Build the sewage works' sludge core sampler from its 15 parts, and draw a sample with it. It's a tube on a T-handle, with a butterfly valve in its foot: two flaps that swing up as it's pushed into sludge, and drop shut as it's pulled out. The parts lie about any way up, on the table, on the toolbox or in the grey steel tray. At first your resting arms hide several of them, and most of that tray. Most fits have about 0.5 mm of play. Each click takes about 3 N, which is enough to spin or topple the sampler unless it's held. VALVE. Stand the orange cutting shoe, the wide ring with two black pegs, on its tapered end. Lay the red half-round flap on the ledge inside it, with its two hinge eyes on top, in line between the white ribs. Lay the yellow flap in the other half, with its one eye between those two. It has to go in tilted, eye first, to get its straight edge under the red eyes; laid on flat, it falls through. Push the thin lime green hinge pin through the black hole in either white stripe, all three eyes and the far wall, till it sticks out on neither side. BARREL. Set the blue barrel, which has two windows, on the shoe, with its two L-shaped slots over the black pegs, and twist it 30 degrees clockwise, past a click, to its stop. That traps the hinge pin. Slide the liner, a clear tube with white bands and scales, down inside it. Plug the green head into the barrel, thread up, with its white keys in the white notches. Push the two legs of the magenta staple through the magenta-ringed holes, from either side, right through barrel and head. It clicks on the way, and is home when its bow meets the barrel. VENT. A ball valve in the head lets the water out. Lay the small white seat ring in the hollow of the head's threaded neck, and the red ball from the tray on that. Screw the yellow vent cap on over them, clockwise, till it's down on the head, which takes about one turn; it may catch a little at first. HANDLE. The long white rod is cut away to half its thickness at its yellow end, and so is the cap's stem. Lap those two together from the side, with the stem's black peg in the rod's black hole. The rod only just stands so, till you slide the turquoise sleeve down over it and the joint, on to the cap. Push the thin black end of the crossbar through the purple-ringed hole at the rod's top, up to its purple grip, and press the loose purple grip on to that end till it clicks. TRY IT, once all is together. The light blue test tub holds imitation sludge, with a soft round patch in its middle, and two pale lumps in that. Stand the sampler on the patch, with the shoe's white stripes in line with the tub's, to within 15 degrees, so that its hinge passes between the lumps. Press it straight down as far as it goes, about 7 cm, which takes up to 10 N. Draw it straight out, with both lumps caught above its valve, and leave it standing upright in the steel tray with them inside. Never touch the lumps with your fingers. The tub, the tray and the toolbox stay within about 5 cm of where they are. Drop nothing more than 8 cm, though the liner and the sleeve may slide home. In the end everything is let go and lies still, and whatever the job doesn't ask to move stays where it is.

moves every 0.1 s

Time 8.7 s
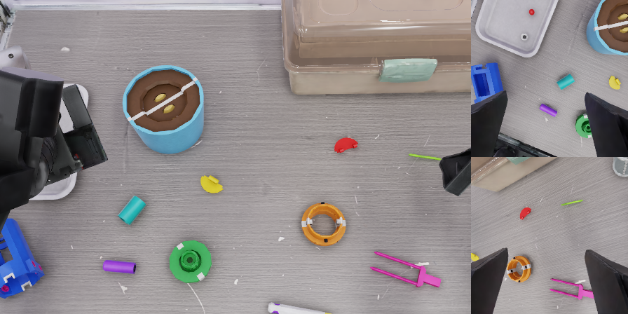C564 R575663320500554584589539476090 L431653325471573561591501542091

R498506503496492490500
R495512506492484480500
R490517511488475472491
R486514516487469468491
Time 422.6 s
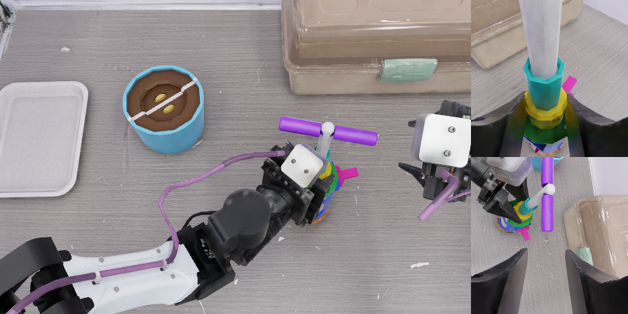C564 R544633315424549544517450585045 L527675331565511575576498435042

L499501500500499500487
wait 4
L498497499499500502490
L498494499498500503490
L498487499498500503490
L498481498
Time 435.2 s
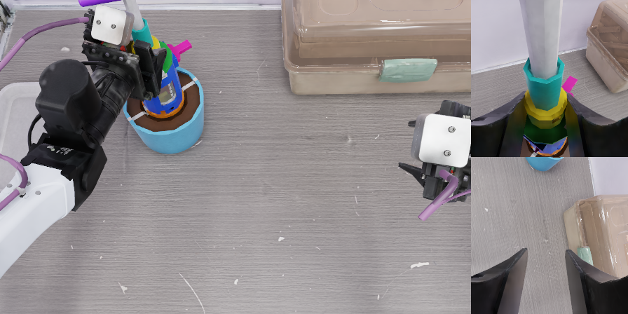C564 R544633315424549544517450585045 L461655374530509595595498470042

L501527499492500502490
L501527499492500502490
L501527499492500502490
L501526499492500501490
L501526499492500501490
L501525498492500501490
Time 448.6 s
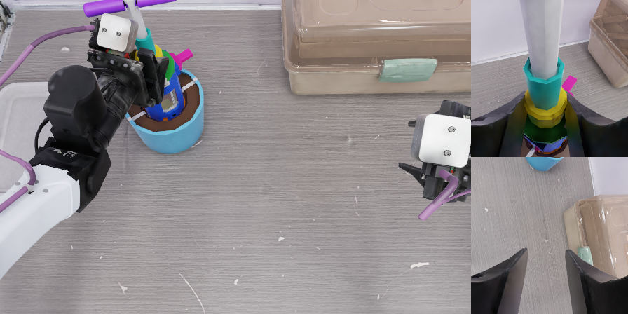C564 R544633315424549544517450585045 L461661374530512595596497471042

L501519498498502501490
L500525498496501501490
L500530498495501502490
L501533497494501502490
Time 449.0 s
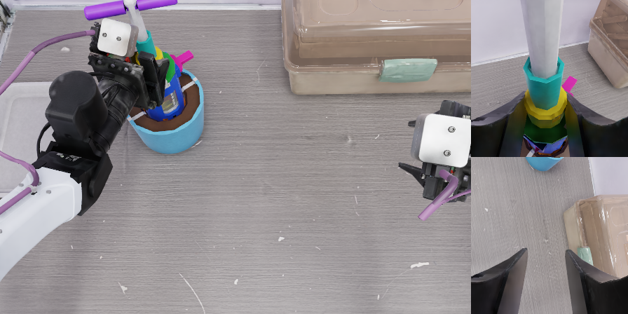C564 R544633315424549544517450585045 L461662374530510595595497470042

L501534497493501502490
L501533497493501502490
L500532497494501502490
L500531497494501502490
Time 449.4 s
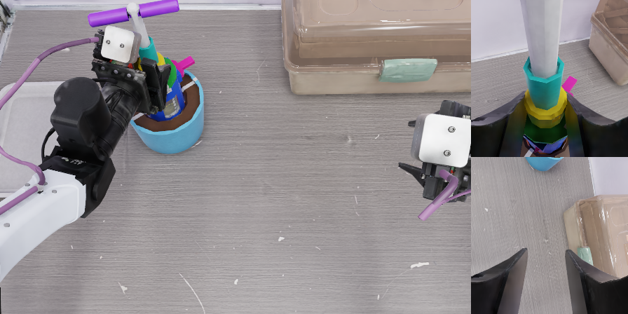C564 R544633315424549544517450585045 L461666374530511595595497470042

L500530497494501502490
L501529497495501502490
L501527497496501501490
L501526498496501501490
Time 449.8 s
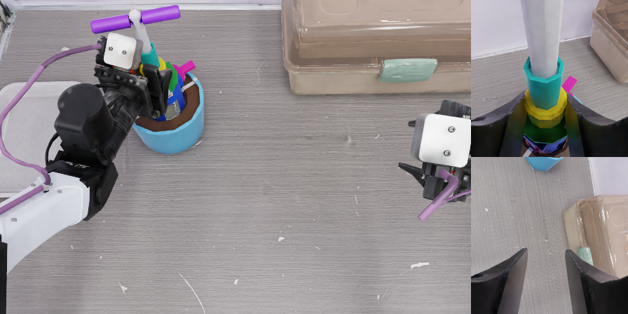C564 R544633315424549544517450585045 L461669374530510595595497471042

L500526498495501501490
L500526498495501502490
L500522497495501501490
L501520497495501501490
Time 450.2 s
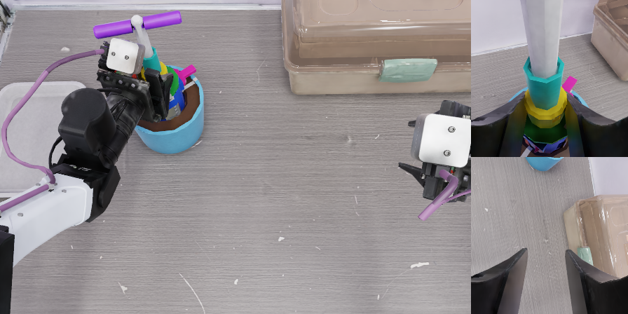C564 R544633315424549544517450585045 L461672374530511595596497471042

L501518497495501501490
L501517497495501501490
L501517497495501501490
L500517497495501501490
L501517497495501501490
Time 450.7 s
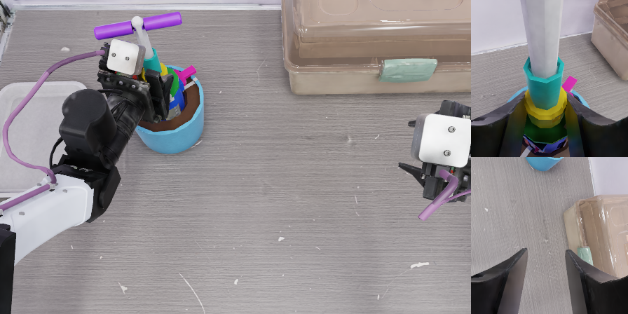C564 R544633315424549544517450585045 L461673374530511595596497471042

L501515497495501501490
L502513497496502501490
L501513497496501501490
L501512497496501501490
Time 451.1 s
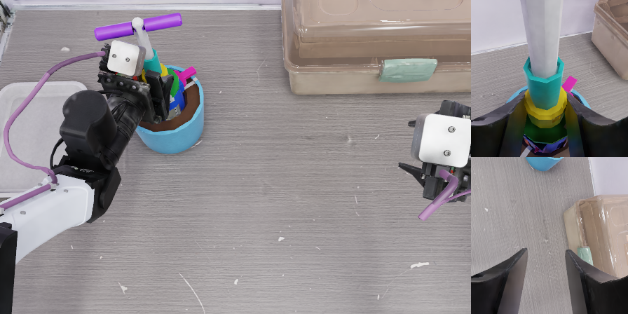C564 R544633315424549544517450585045 L461673374530511595596497471042

L502512497496502501490
L501512497496501501490
L501512497496501501490
L502512497496501501490
L501511497496501501490
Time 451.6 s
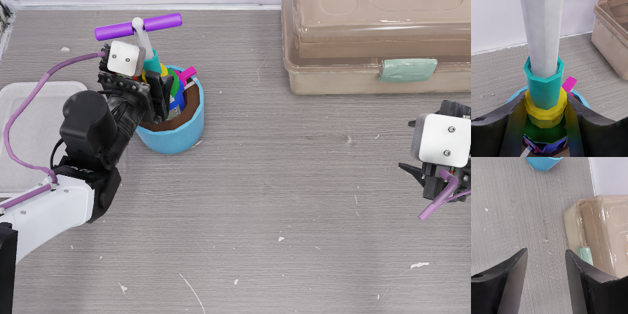C564 R544633315424549544517450585045 L461673374530511595595497470042

L500512497495501501490
L500512497495501501490
L501511497495501501490
L502512497495501501490
L501511497496501501490
L500509498496501501490
L500510498496501501490
L501510498496501501490
L501510498496501501490
L501509498496501501490
L500509498496501501490
L501509498496501501490
L501509498496501501490
L501509498496501501490
L500510498496500501490
L500500499499500500490
L500489501502500500490
L500484502503500500490
L500478503504500499490
L500478503504500499490
L500478503504500499490
L500478502505500499490
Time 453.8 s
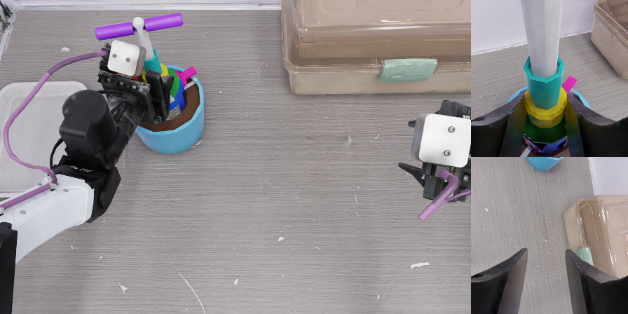C564 R544633315424549544517450585045 L461673374530511595595497470042

L500478502505500499490
L500479502505500499490
L500481502505500499490
L500481502505500499490
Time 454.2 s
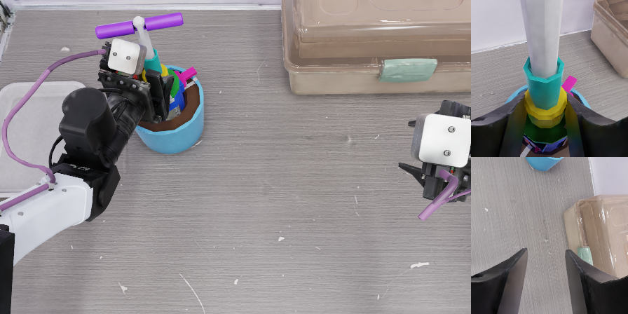C564 R544633315424549544517450585045 L461673374530513594595497470042

L500481502505500499490
L500481503506500499490
L500482503506500499490
L500482503506500499490
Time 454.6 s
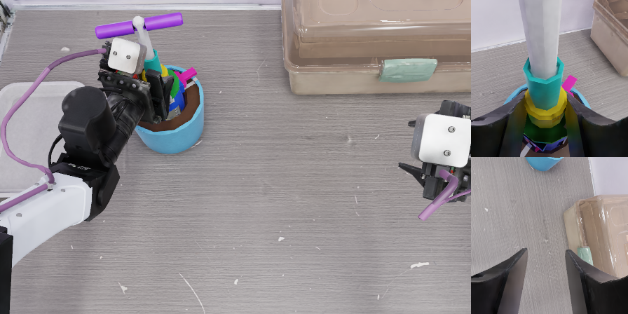C564 R544633315424549544517450585045 L461673374531514594595497469042

L500482503506500499490
L501482503506500499490
L501483503506500499490
L501483503506500499490
L500483503506500499490
L500483503506500499490
L500484503506500499490
L500484503506499499490
L500484503506499498490
L500485503506499498490
L499484503506499498490
L499485503505499499490
L499485503505499499490
L499485503505499499490
L499485503505499499490
L499486503505499499490
L499487503505499499490
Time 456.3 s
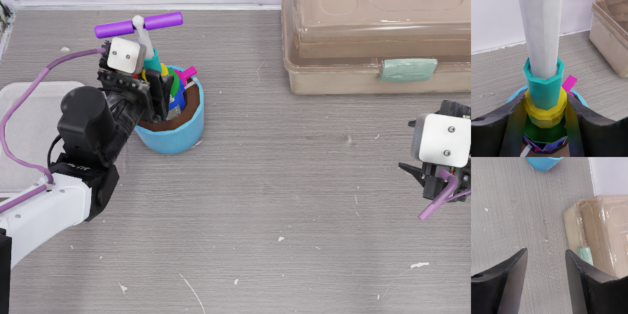C564 R544633315424549544517450585045 L461672374531512594595497469042

L499489503504499499490
L499491503504499499490
L499491503503499499490
L499491503503499499490
L499491503503500499490
L500492502503500499490
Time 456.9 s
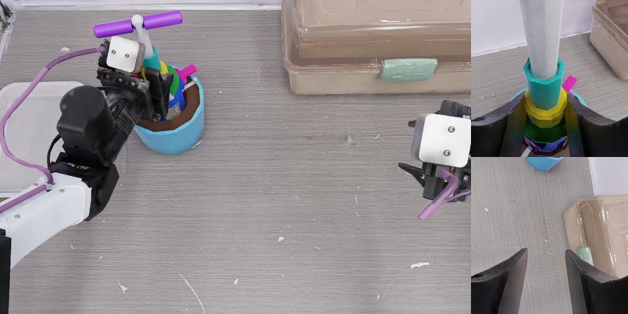C564 R544633315424549544517450585045 L461671374531512594595497470042

L500493502503500499490
L501493501503500499490
L501493502503500499490
L501493502503500499490
L500493502503500499490
L500493502
L500493502503500499490
L501493501503500499490
L501493501503500499490
L501493501
L500493502503500499490
L500493502503500499490
L500493502503500499490
L501493501503500499490
L501493501503500499490
L500494501
L500493502503500500490
L500493502503500500490
L501493501503500500490
L500493501503500500490
L500494501503500500490
L499494502503500500490
L500494501503500500490
L500494501503500500490
L501494501503500500490
L500493501503500499490
L500494501503500499490
L499494501503500499490
L500494501503500499490
L500494501503500500490
L501494501503500500490
L501494501503500499490
L500493501503500499490
L500494501503500499490
L500494501503500499490
L501494501503500500490
L500493501503500500490
L500494501503500499490
L499494501503500499490
L500494501503500499490
L501493501503500500490
L501493501503500499490
L500494501503500499490
L499494501503500499490
L500493501503500500490
L501493501503500500490
L501493501503500499490
L500493501503500499490
L499494502503500499490
L500494501503500500490
L501494501503500499490
L501493501503500499490
L500493501503500499490
L500493501503500499490
L500494501503500499490
L501493501503500499490
L500494501503500499490
L500493501503500499490
L500493501503500500490
L501493501503500499490
L501493501503500499490
L500493501503500499490
L500494502503500500490
L500494501503500500490
L500494501503500500490
L500493501503500499490
L500493501503500499490
L500494501503500500490
L501493501503500499490
L500493501503500499490
L500493501503500499490
L500494501503500499490
L501493501503500500490
L501493501503500500490
L500493501503500499490
L499494502503500499490
L499493502503500499490
L501493501503500500490
L502493501503500499490
L501494501503500499490
L499494502503500500490
L499493502503500499490
L500493501503500499490
L501493501503500499490
L501493501503500499490
L501493501503500499490
L500493501503500500490
L500493501503500500490
L500494501503500499490
L500493501503500499490
L500493501503500500490
L500493501503500500490
L500493501503500499490
L500494501503500499490
L500494501503500499490
L501493501503500500490
L501494501503500499490
L501494501503500499490
L499494502503500499490
L500493502503500499490
L500494501503500500490
L501493501503500499490
L500494501503500499490
L500493501503500499490
L500493501503500499490
L501493501503500499490
L500493501503500499490
L501493501503500500490
L500493501503500499490
L500493501503500500490
L499493502503500499490
L500494501503500500490
L501493501503500500490
L501493501503500499490
L500494501503500499490
L499494502503500499490
L500494501503500500490
L501493501503500500490
L501493501503500499490
L500494501503500499490
L500494502503500499490
L500494501503500500490
L501493501503500499490
L500492501501500500490
L500491500500500500490
L499486500
L500482500499500500490
L500481501
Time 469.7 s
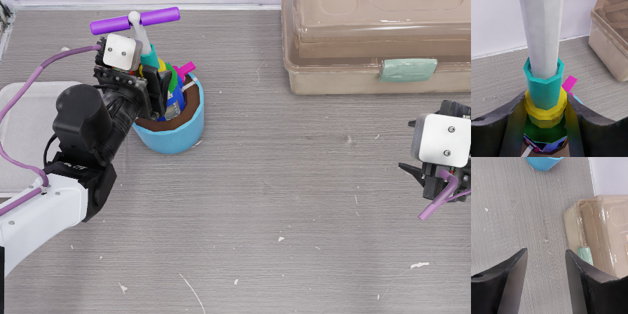C564 R544633315424549544517450585045 L461668373531511595595497470042

L501482502
L500483503497500501490
L500486502496500501490
L500487502495500501490
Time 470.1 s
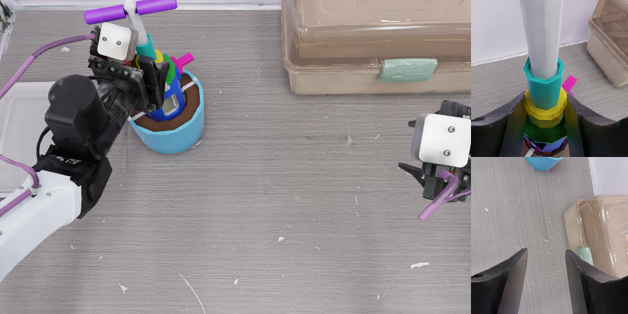C564 R544633315424549544517450585045 L461662373531510595595497470042

L500487502495500501490
L500488502495500501490
L500488502495500501490
L500487501495500501490
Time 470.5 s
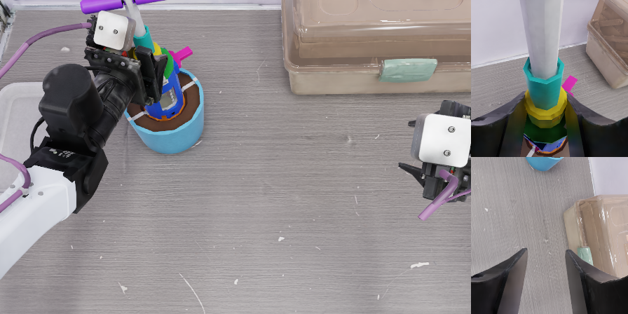C564 R544633315424549544517450585045 L461658373531511595595497470042

L500486500495500501490
L500481500495500501490
L500478500495500501490
L500474501496500501490
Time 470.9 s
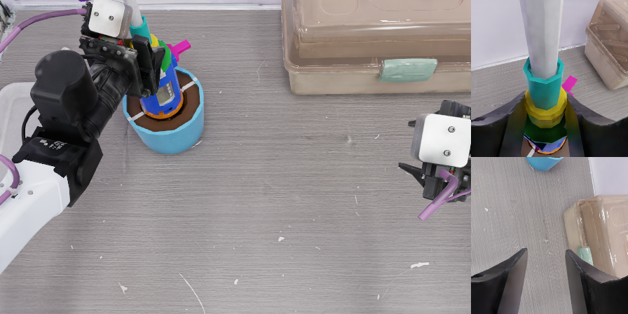C564 R544633315424549544517450585045 L460652373531513594595497470042

L500472501497500501490
L500469501499500500490
L500466502500500500490
L500476502
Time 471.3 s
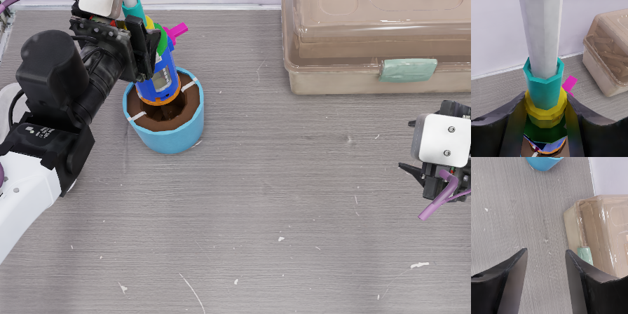C564 R544633315424549544517450585045 L461642374531511595595497470042

L500485502
L500495500
L500502500497500501490
L501502501497500501490
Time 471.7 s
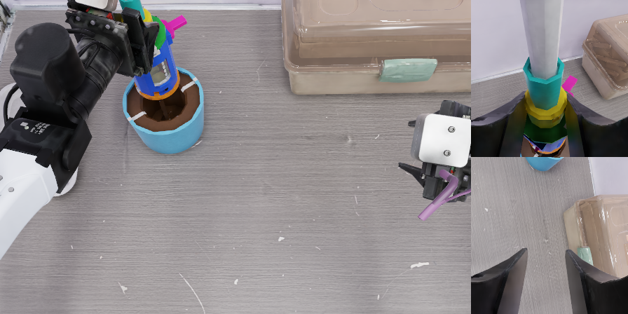C564 R544633315424549544517450585045 L460640374531511595595497470042

hold
hold
L500497502
L500498502
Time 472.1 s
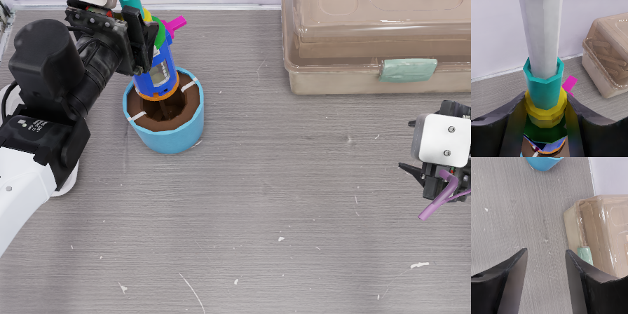C564 R544633315424549544517450585045 L460639374531512594595497470042

L500501502
L500504502
L499504501
L500504501
L485505499499495500490
L470506497499491500490
L454507494499487500490
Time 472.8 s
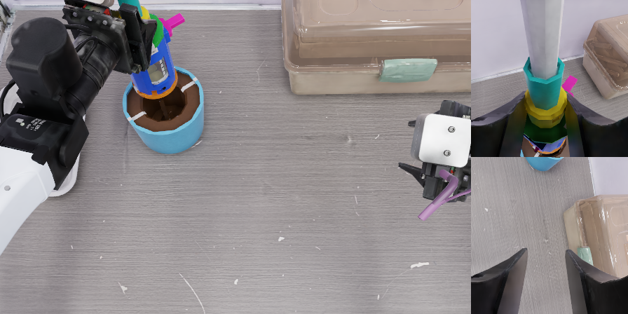C564 R544633315424549544517450585045 L458639374529512595596497471042

L440509490499483500490
L433511485500481500490
L435512484500481500490
L438515485500482500490
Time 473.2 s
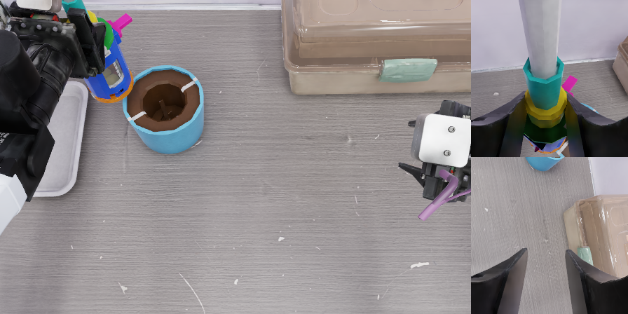C564 R544633315424549544517450585045 L438639372511512599599498489042

L440516487501483499490
L440520487502483499490
L440521487503482499490
L441523487504482500490
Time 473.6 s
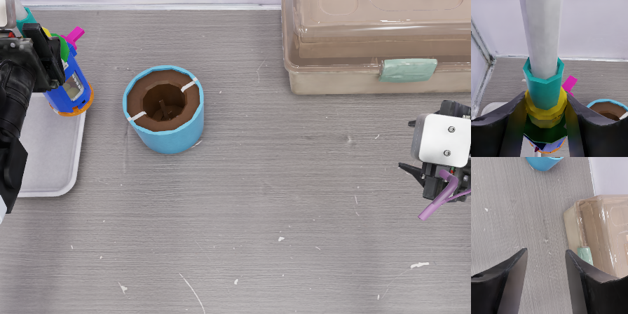C564 R544633315424549544517450585045 L419645370494513599600498507042

L442524487505483500490
L442524487505483500490
L441524488506483500490
L449527490505485500490
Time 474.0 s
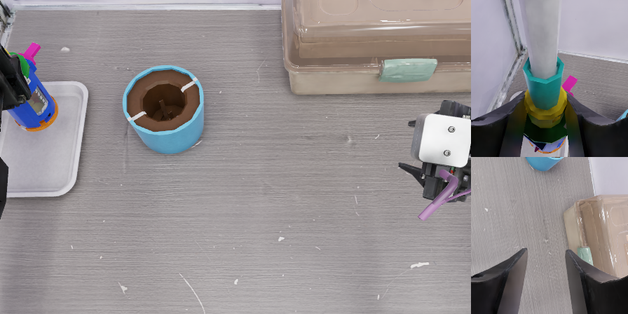C564 R544633315424549544517450585045 L401652366477511597597498523042

L457534493505487500490
L473541496502492500490
L487546498501496499490
L496547497498498498490
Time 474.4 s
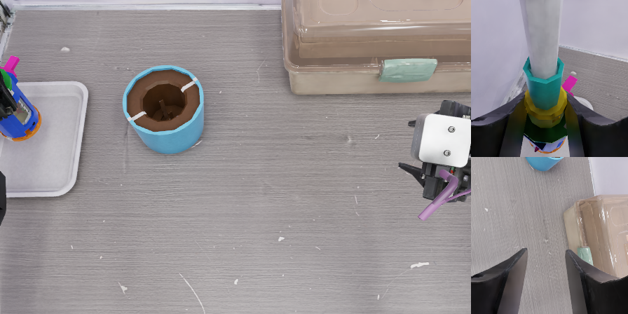C564 R544633315424549544517450585045 L392661365469511594595498532042

L499546496498499498490
L499533496
L499522496
L499513496
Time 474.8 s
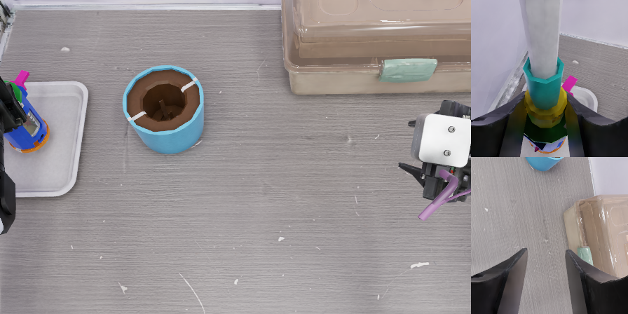C564 R544633315424549544517450585045 L392669365469514594595498532042

L499508495
L499510495
L499512495
L499510497
